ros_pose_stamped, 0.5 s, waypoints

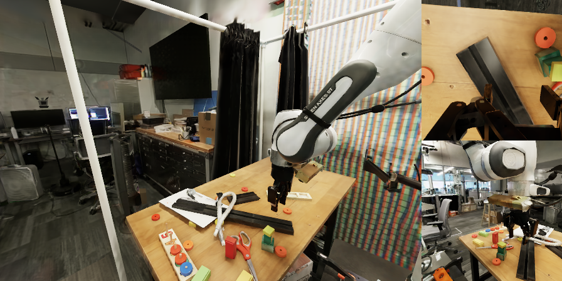R 370 -64 123, 0 3 -100, -3 100 3, 57. Camera 114 478 511, 73 -64 -24, -66 -75 -3
pose: {position: {x: 0.3697, y: -0.0643, z: 0.1226}, orientation: {x: -0.013, y: 1.000, z: 0.014, w: 0.003}}
gripper: {position: 0.0569}

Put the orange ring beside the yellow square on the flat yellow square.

pose: {position: {x: 0.3923, y: -0.1852, z: 0.0953}, orientation: {x: -0.017, y: 1.000, z: 0.002, w: -0.001}}
gripper: {position: 0.0573}
